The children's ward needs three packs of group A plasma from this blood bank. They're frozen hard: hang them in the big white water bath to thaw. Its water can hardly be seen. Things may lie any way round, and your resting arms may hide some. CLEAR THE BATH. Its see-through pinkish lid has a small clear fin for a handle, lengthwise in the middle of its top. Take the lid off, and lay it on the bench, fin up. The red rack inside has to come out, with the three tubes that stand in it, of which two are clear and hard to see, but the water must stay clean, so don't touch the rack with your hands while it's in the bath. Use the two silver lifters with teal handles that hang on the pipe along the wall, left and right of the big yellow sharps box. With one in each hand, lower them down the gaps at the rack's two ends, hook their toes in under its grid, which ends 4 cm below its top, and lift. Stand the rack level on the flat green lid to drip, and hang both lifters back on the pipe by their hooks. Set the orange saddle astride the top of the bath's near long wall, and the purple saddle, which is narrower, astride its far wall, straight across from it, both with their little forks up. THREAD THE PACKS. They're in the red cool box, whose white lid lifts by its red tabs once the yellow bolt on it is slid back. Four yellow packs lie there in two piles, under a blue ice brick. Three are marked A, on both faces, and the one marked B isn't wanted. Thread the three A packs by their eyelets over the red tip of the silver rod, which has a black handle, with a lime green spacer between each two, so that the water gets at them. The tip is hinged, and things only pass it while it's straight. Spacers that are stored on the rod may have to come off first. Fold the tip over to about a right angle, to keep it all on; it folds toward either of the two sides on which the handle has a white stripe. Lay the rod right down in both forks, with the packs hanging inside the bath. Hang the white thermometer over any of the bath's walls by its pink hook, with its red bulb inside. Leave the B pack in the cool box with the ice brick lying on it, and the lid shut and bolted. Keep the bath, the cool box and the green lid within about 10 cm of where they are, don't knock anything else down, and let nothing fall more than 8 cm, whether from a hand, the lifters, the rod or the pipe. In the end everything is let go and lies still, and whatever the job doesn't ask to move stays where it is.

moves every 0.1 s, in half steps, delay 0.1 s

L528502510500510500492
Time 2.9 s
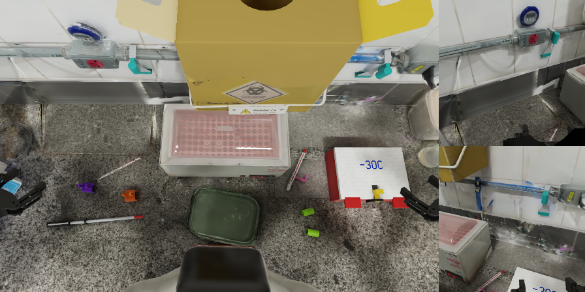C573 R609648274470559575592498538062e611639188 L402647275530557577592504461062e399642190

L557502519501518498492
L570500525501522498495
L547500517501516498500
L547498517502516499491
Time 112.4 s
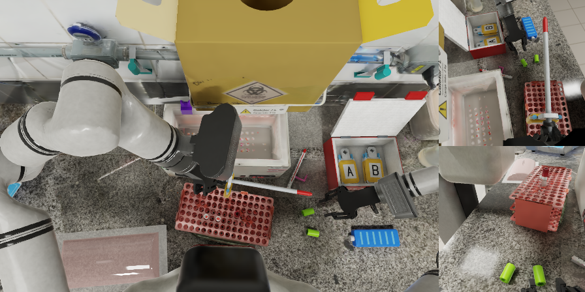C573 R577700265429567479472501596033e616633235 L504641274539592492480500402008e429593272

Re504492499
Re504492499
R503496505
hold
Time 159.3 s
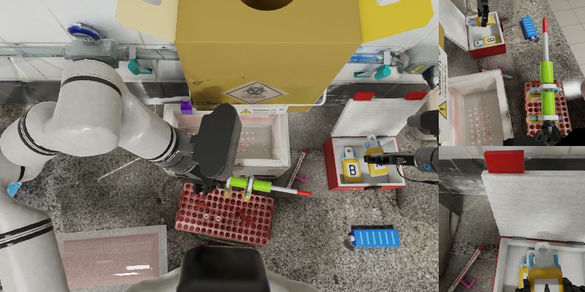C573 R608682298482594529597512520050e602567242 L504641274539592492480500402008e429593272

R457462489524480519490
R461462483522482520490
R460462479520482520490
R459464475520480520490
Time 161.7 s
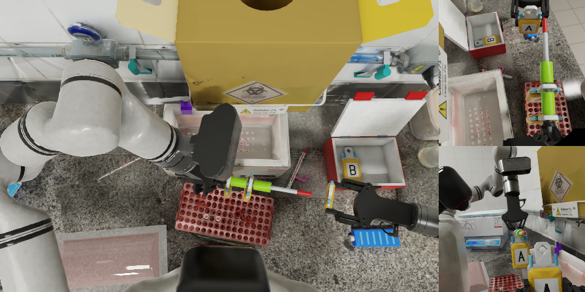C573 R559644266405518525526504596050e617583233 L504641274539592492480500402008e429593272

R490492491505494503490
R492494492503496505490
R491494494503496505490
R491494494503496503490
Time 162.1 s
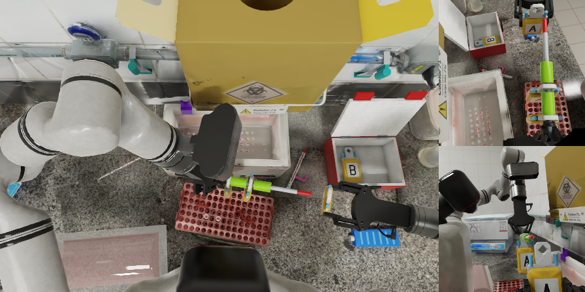C573 R558642265404514522523502597050e617584234 L504641274539592492480500402008e429593272

R492492492505496503490
R493494494
R497498497
hold
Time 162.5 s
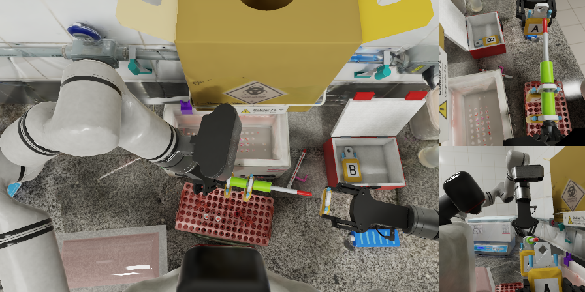C573 R557642264403512521521500598050e617584234 L504641274539592492480500402008e429593272

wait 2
R476488504502498509490
R455476507506498516490
R454488509505498512490
R464502509
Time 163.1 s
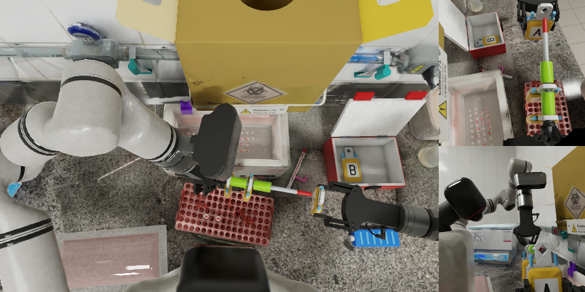C573 R551639264402505520520499598050e617586236 L504641274539592492480500402008e429593272

R458512510
R449516511
R469510506
R474506505
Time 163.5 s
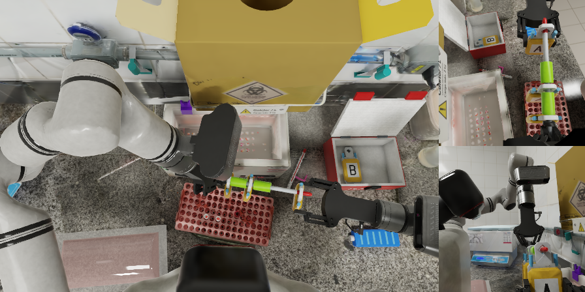C573 R543641266402504520520499598050e617587238 L504641274539592492480500402008e429593272

R467508508
R467508508
R480504505
R484502504
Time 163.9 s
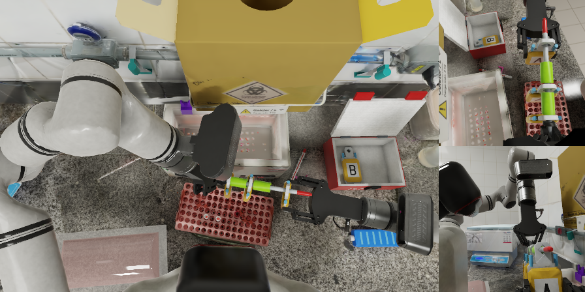C573 R537643267402505520520499598050e616588239 L504641274539592492480500402008e429593272

R482502504
R482504504
R484502504
R487502503
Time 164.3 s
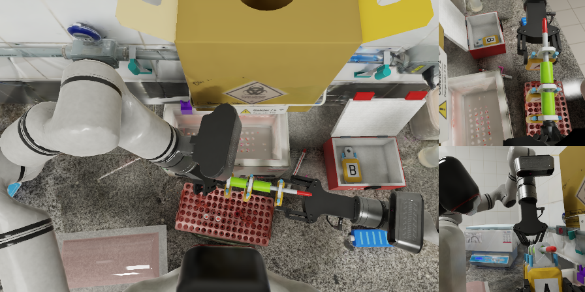C573 R534644268402505520520499598050e616588240 L504641274539592492480500402008e429593272

R489502503
R489502503
R489500503
R491500502
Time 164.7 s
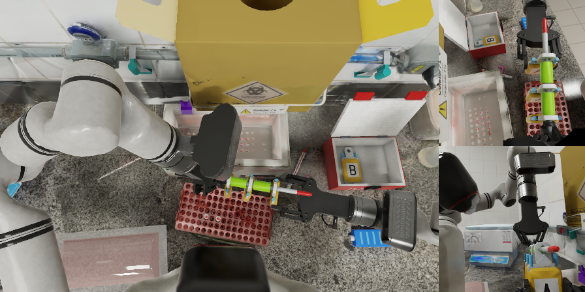C573 R532644268402505520520499598050e616589241 L504641274539592492480500402007e429593272

R496500501
hold
hold
hold
R498498501500500500514
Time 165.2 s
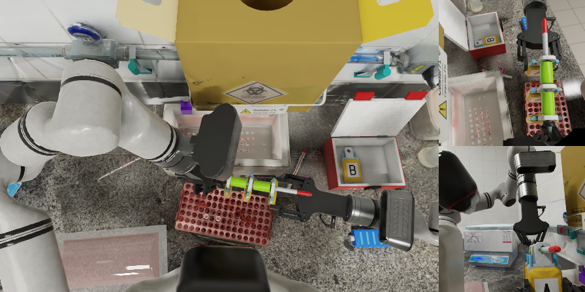C573 R531644268402505520520499598050e616589242 L504641274539592492480500402007e429593272

R498500499500500500511
R500500500500500500509
hold
hold
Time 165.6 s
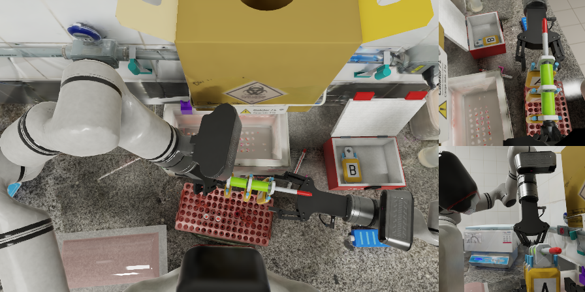C573 R531644268402504520519499598059e616589242 L504641274539592492480500402008e429593272

hold
hold
hold
hold
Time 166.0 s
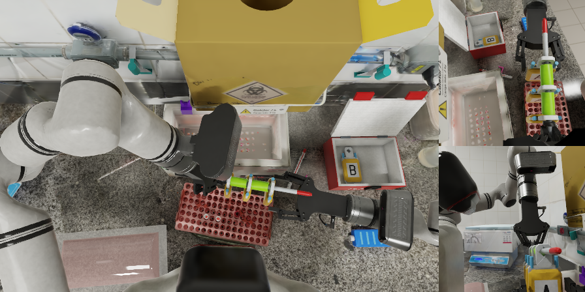C573 R531644268402504520519499598059e616589242 L504641274539592492480500402008e429593272

hold
hold
hold
hold
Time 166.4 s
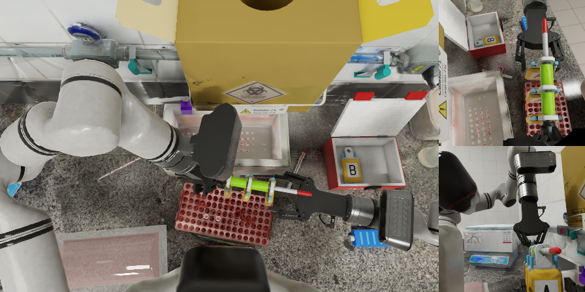C573 R531644269402504520520499598059e616589242 L504641274539592492480500402008e429593272

hold
hold
hold
hold
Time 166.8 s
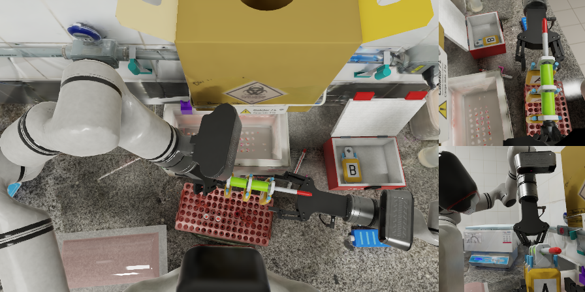C573 R531644269402504520520499598059e616589242 L504641274539592492480500402008e429593272

hold
hold
hold
hold
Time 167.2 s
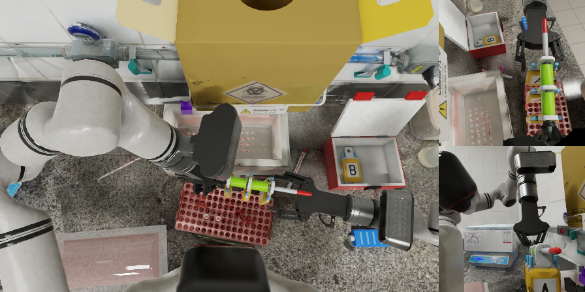C573 R531644269402504520520499598059e616589242 L504641274539592492480500402008e429593272

hold
hold
hold
hold
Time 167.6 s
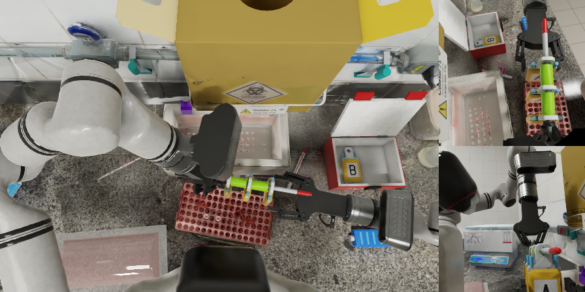C573 R531644269402504520520499598059e616589242 L504641274539592492480500402008e429593272

hold
hold
hold
hold
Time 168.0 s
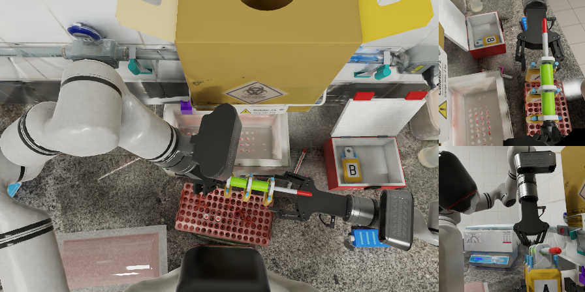C573 R531644269402504520520499598059e616589242 L504641274539592492480500402008e429593272

hold
hold
hold
hold
hold
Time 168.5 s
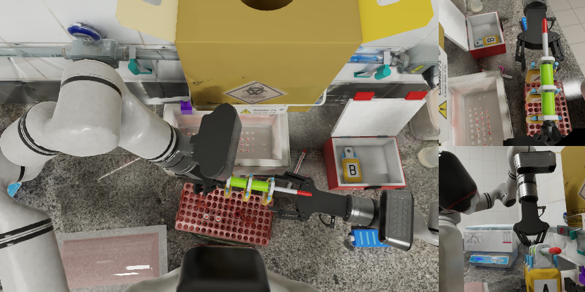C573 R531644269402504520520499598059e616588241 L504641274539592492480500402008e429593272

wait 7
R528492495
R557484488
R555480488497502487481
R544478489494502478481
R539472494498500475468
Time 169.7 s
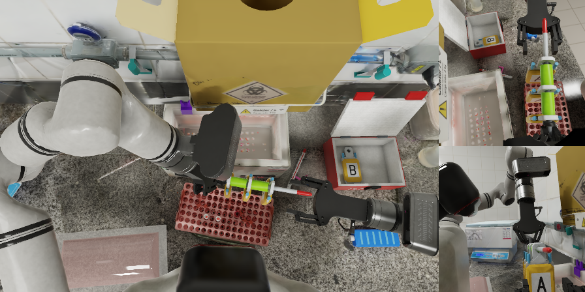C573 R540642266403511520520501598048e615583236 L504641274539592492480500402008e429593272

R535472495498498475477
R513466499500500485467
R495460503504500493477
R492468500503498497491
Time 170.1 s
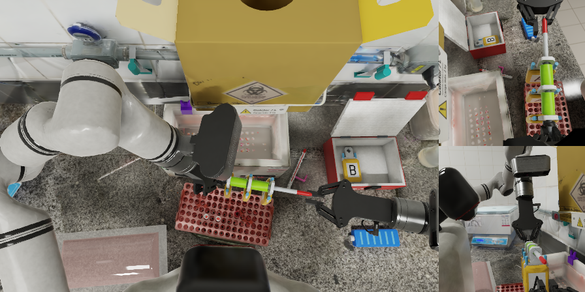C573 R545636266405524520521501598005e612570227 L504641274539592492480500402008e429593272

R491476502
R490476499
R489472501
R485474502
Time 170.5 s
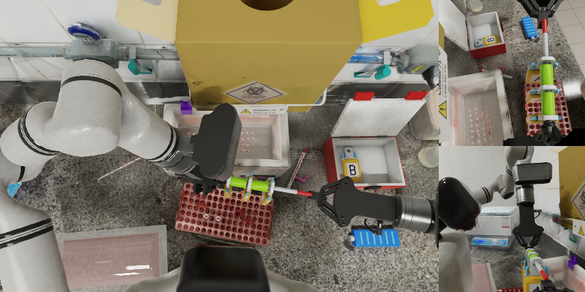C573 R544631266405525520520501598000e610566223 L504641274539592492480500402008e429593272

R481476501
R479482503
R479486503
R483492502
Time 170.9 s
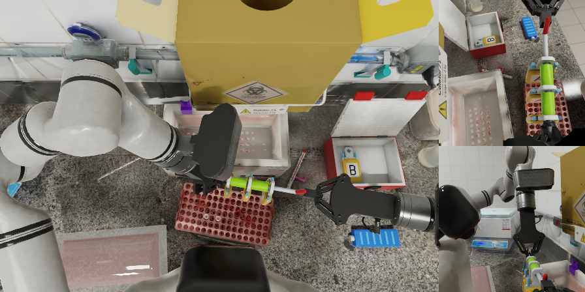C573 R540627267405525520520500598000e609565220 L504641274539592492480500402008e429593272

R487494501
R492496500
R494496500
R511476497
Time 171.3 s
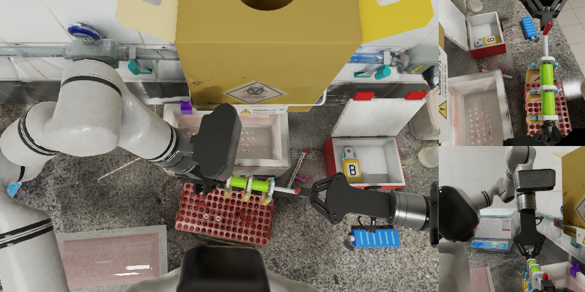C573 R539627267405525520520500598000e608564219 L504641274539592492480500402008e429593272

R531458494
R527436493
R512424495
R503450497
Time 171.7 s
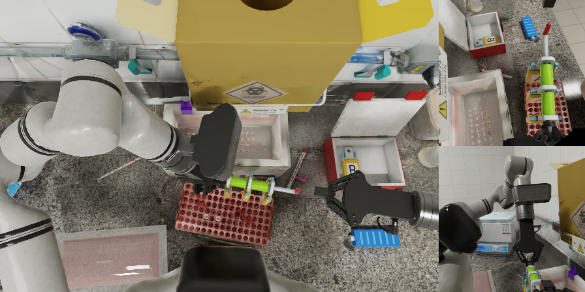C573 R543617266405525520521502598000e607562214 L504641274539592492480500402008e429593272

R501484498
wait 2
R497498497
R497498497
R517522492498498491516 L479498494498490499493
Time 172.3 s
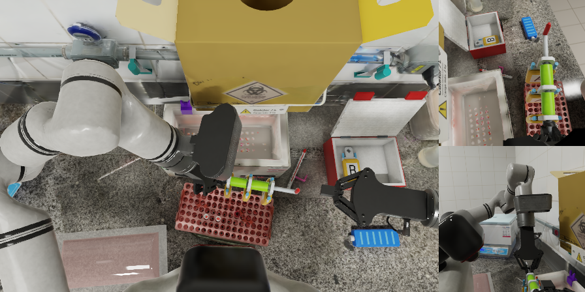C573 R544614266405525520520500598000e606561211 L504641274539592492480500402008e428593271

R539546487498496483516 L457496489494480500493
R547556488497498479512 L447496490494476500493
R545556487495498478518 L446496492496476501493
R547556488497496479516 L447496490496476501493
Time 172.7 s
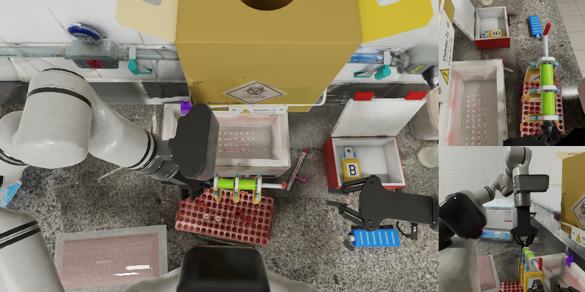C573 R551622264409537517518499598018e606561212 L496640272540591494494496400008e420593268

R545556487497496479510 L449496491494476498493
R543554485497496479518 L451498491494476498493
R547556488497498479517 L451500491496476501493
R547556488495498478510 L451500489496476501493
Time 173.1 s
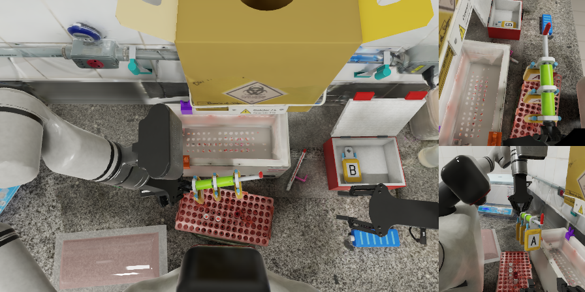C573 R561633261415551514515497599041e606562213 L486640269541591497511492401008e410593261

R547556486495498478517 L453500492494476500493
R547556486497496479516 L454500494494476500493
R547556488497496479510 L455500492494474500493
R545556487497498479500 L456500495494474500493
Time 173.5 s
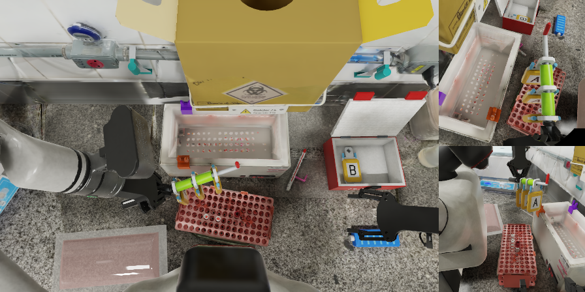C573 R570645258424564511512497599060e607562214 L476640267542591500528488405008e401593253

R547556486497498479500 L459500497494476500493e474506466
R545556485497496479500 L461500498494476500493e477506469
R545556485497496479500 L465502501494476500493
R545556485497496479500 L467500506494476500493
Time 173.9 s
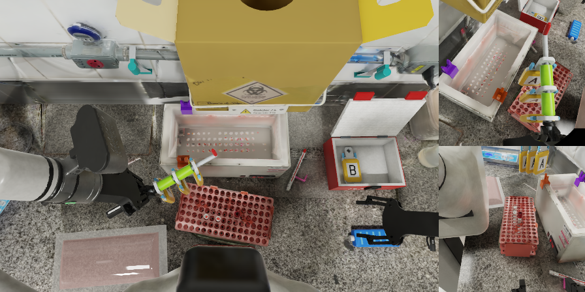C573 R580656256436576509509496600061e607562215 L469639267542591504544483412008e396593246

R546556483497496479500 L469498506494476500493
R544554483497496479500 L476494512494476500493
R546554483495498478500 L479494517494476500493
R545556485495498478500 L481494518494476500493
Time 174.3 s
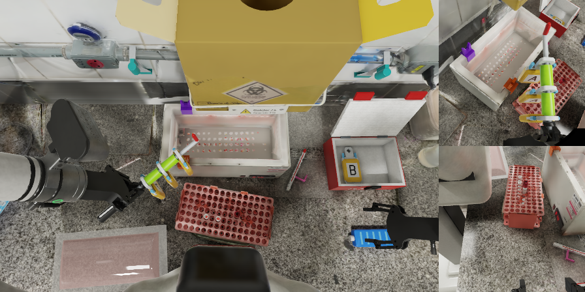C573 R590668253449586506505496600061e607563216 L463638269541591507559479422008e393592241

R545556485497496479500 L486492523494476500493
R544554483497496479500 L490490528496476501493
R544554483497496479500 L494490530496476501493
R545556485497496479500 L502490532496476501493
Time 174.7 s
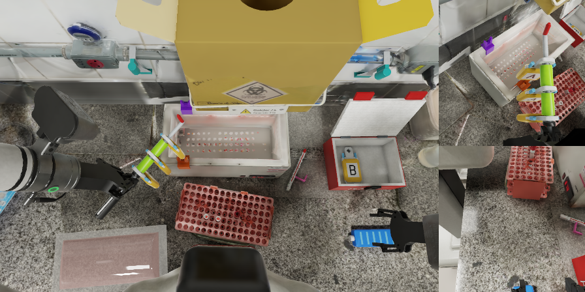C573 R600679250463593504502497600061e608564218 L461637273539592509572476435008e394590240

R546556483497496479500 L508490533496478501493
R544554483495496480500 L510488534496478499493
R544554483495498480500 L514490535496478499493
R544556483497496479500 L518494534496478499493
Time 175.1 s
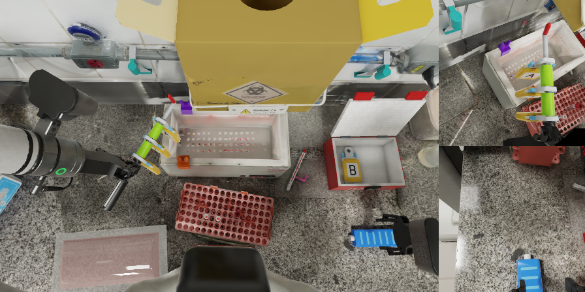C573 R610690248478598501500499600061e609566222 L462636280537592512582473450008e397586243

R542556480497496479500 L522494533496478499493
R524532488497498489500 L532498535494474500493
R503510495 L543502540494470500493
L552508537494468498493
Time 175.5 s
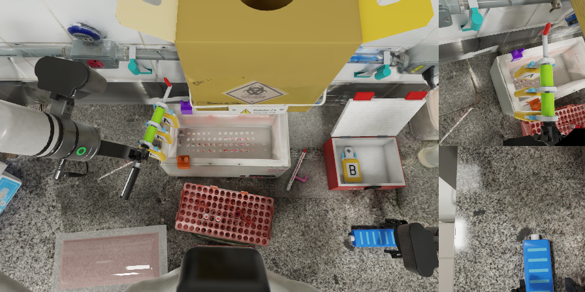C573 R617698246489599500498500600061e610568226 L467636287534593514591471470008e402584249

L558514532494468498493
L557524526494472500493
L556528521494474500493
L536548512496486499493
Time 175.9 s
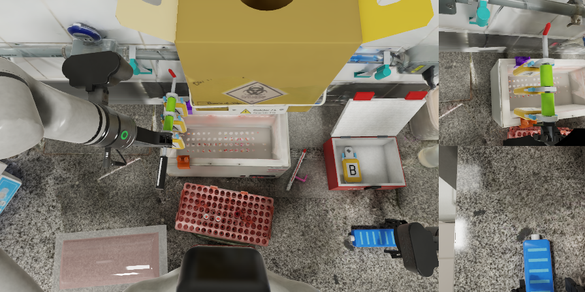C573 R617698246489599499498500600061e610568226 L478640293530594517595470495007e409583257

L517558505500498500493
L503556503498496501493
L503542503
L499536502e492530506
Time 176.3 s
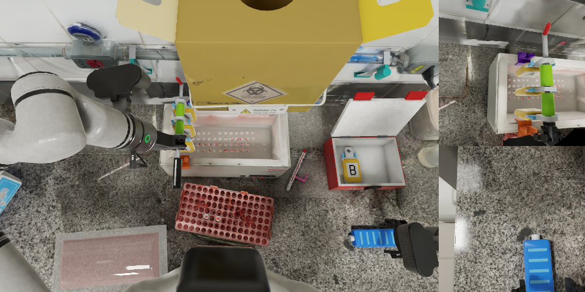C573 R617698245489599499498500600061e610568226 L481650294530594517595470500008e411587260

L498532501e492528506
L500526500
L500520500
L500516500
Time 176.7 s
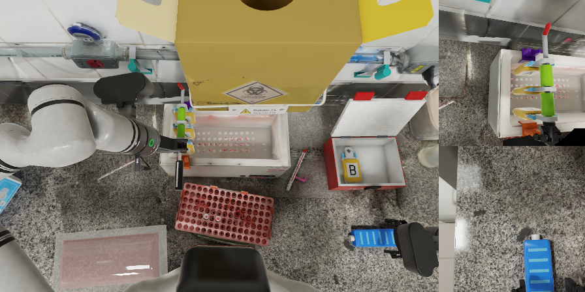C573 R617699245489599499498500600061e610568226 L481656294530594517595470500008e410591261

L500514500
L499512502
L498512501
L498512501
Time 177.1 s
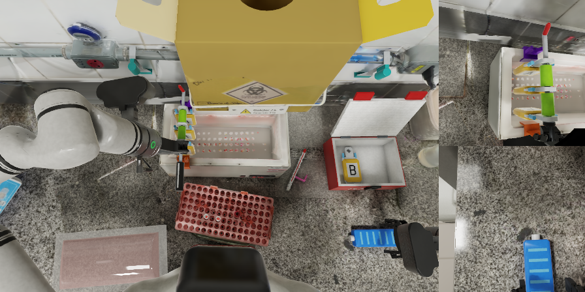C573 R617699245489599499498500600061e610568226 L481658294530594517595469501008e410593261

L500512500
L500506500
hold
hold
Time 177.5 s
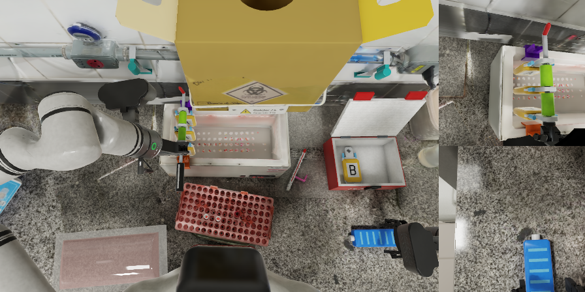C573 R617699245489599499498501600061e610568226 L481660294530594517595470500007e409594261

hold
L499510510
L499516518
L501518513
L503516503
L500518500
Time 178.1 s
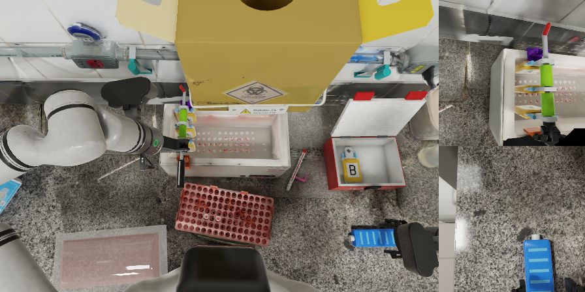C573 R617699245489599499498501600061e610568226 L481663296530594517595470500007e410595262

L500518500
L500520500
L500522500
L500518500
